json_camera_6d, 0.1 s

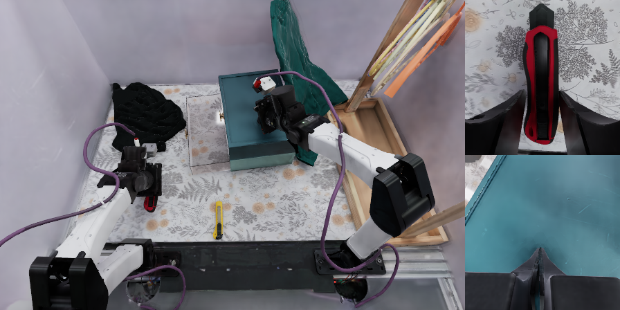R 88 -116 852, -43 -34 84, 84 -48 24, 0. L -265 112 861, -3 3 100, 100 -2 3, 37. Camera 853, -3 -52 -85
{"right": {"position": [0.088, -0.116, 0.852], "rotation": [-0.318, -0.808, -0.495, 0.845, -0.479, 0.239], "gripper": 0.000}, "left": {"position": [-0.265, 0.112, 0.861], "rotation": [-0.024, -0.999, 0.030, 0.999, -0.023, 0.030], "gripper": 0.037}}

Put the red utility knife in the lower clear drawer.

{"right": {"position": [0.095, -0.092, 0.868], "rotation": [-0.359, -0.838, -0.411, 0.841, -0.481, 0.246], "gripper": 0.000}, "left": {"position": [-0.266, 0.107, 0.860], "rotation": [-0.018, -1.000, 0.010, 0.999, -0.018, 0.033], "gripper": 0.000}}
